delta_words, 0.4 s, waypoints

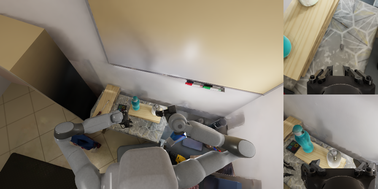R 135 984 353, -15 82 55, 96 0 26, 89. L -109 1281 312, 37 93 5, 10 1 -99, 27. Camera 1342, -1 90 43, 100 2 0

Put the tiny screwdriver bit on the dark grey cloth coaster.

L right 55 down 19 near 6 cw 8 tipleft 1 close 1
